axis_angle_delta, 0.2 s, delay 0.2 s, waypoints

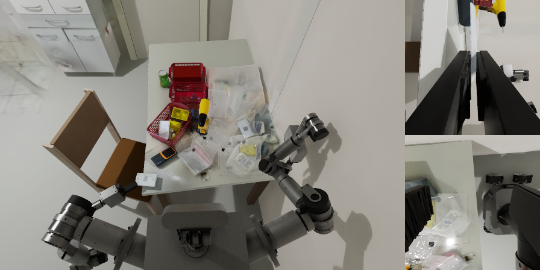R 340 -443 229, -5 1 -100, -100 1 5, 72. L 299 326 34, 50 -87 -1, 0 -1 100, 5. Camera -148 -11 1242, 53 -3 -85, -4 -100 1

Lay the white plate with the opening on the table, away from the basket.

right position: 0.0 -0.1 0.0; rotation: -0.39 -0.48 -0.78 0.1
left position: -0.1 -0.3 -2.6; rotation: -0.20 0.98 0.04 0.1; gripper: 0.2
